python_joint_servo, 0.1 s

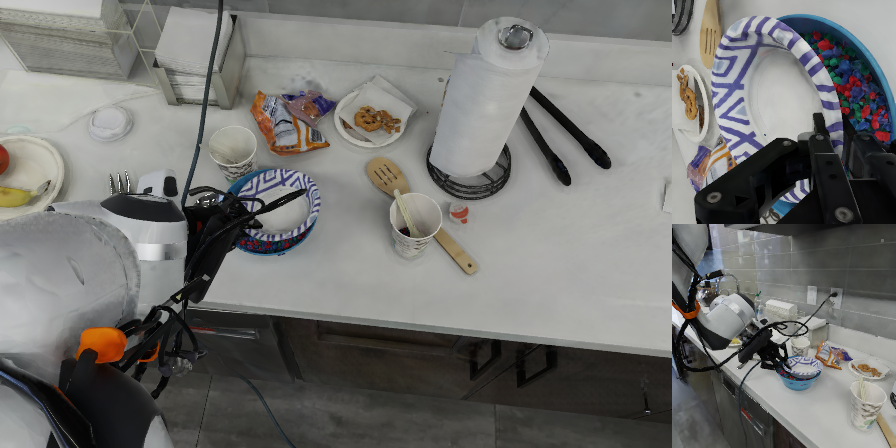R joints -12 14 18 -133 -84 139 30, 570 -47 69, 40 -58 -71, -54 48 -69, 12. Camera 167 -207 873, 46 2 -89, 2 -100 -1
arm.servo_j([-0.214, 0.245, 0.307, -2.323, -1.461, 2.422, 0.520])
arm.gripper.move(0.012)

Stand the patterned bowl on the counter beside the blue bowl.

arm.servo_j([-0.206, 0.226, 0.310, -2.338, -1.445, 2.389, 0.516])
arm.gripper.move(0.013)
